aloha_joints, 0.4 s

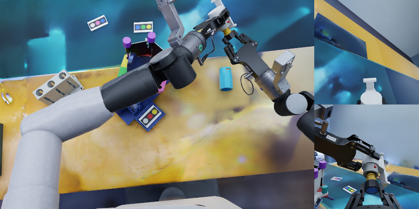R joints 11 61 -48 -87 58 -41 11, 499 -224 195, 82 56 14, 56 -83 0, 28. L joints -61 8 77 -85 -114 -10 42, 547 -184 239, 70 -57 -42, -12 -69 72, 42. Camera 151 -13 854, 25 3 -97, -9 -99 -6
[-1.057, 0.146, 1.351, -1.480, -1.995, -0.175, 0.731, 0.60, 0.186, 1.065, -0.840, -1.525, 1.014, -0.720, 0.194, 0.40]

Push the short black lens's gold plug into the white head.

[-1.057, 0.146, 1.351, -1.480, -1.997, -0.175, 0.730, 0.00, 0.200, 1.043, -0.839, -1.520, 1.002, -0.711, 0.181, 0.00]
